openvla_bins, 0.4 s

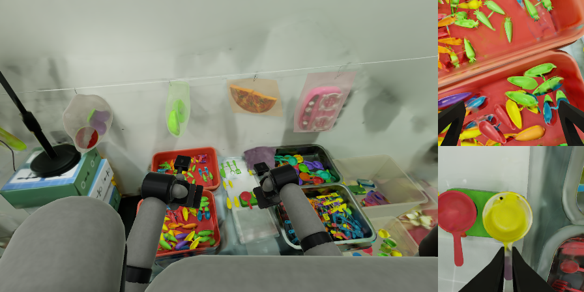R 160 194 771, -8 47 88, 96 -21 20, 7. L -113 158 700, 8 28 96, 98 13 -12, 89. Base. Camera 739, -1 -70 -71

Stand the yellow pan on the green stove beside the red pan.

128 129 129 128 128 128 61 128 128 128 128 128 128 252 128 128 128
